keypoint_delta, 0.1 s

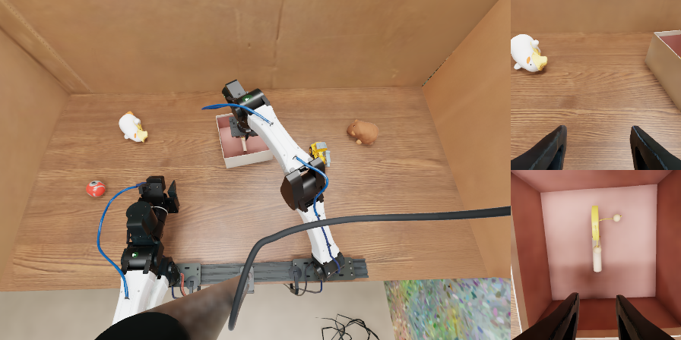R -28 750 452, -6 97 25, 99 2 17, 28. L -274 736 251, -3 39 92, 100 0 3, 48. Camera 893, 1 92 38, 100 -1 0

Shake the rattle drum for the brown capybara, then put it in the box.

done
